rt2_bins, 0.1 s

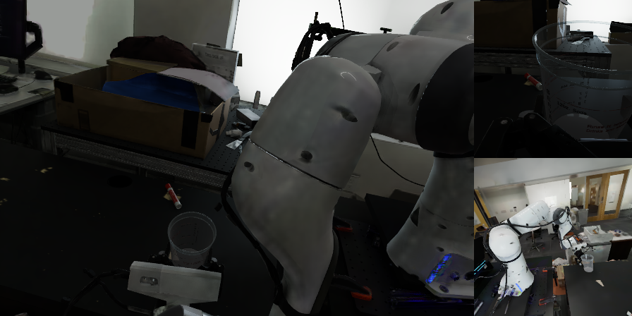R 488 88 104, 14 -99 0, -99 -14 -2, 80. Camera 397 576 566, 6 -90 -44, -98 -14 16

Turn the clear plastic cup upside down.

0 128 130 128 127 127 127 23
